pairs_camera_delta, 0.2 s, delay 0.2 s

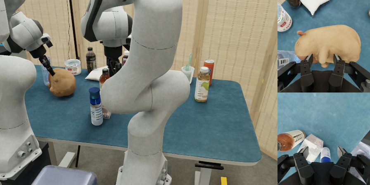R -107 -63 1144, -1 87 50, 39 46 -80, 70. L -467 -115 1402, 33 73 60, 47 42 -77, 51. Camera 713, 0 -87 -49

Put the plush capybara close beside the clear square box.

R: position x=+143 y=-33 z=+37 rotation rx=-0.8 ry=+13.9 rz=+7.1 | L: position x=+3 y=+6 z=+6 rotation rx=+0.8 ry=+0.1 rz=+0.0 grip=-51
